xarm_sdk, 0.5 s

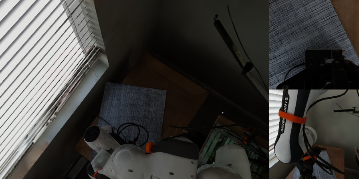R 392 103 94, -35 4 -94, 9 100 1, 0. Camera 300 131 1474, 14 -24 -96, -87 -50 0
arm.set_servo_cartesian([392.0, 103.3, 93.9, 179.4, -20.3, 174.9])
arm.set_gripper_position(0)

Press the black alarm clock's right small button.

arm.set_servo_cartesian([393.6, 103.1, 87.5, 180.1, -19.9, 174.2])
